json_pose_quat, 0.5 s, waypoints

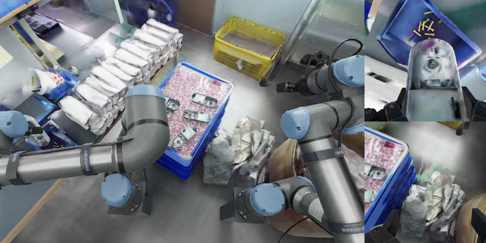R 377 -369 424, 48 0 -88, -2 -100 -1, 87. L 183 649 330, 45 6 -89, -12 99 0, 66. Camera -136 39 1046, 49 2 -87, 6 -100 1
{"right": {"position": [0.377, -0.369, 0.424], "rotation": [0.000, -0.968, 0.010, -0.249], "gripper": 0.087}, "left": {"position": [0.183, 0.649, 0.330], "rotation": [0.232, -0.058, 0.971, 0.015], "gripper": 0.066}}

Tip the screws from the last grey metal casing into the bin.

{"left": {"position": [0.184, 0.650, 0.331], "rotation": [0.024, -0.060, 0.998, 0.002], "gripper": 0.036}}
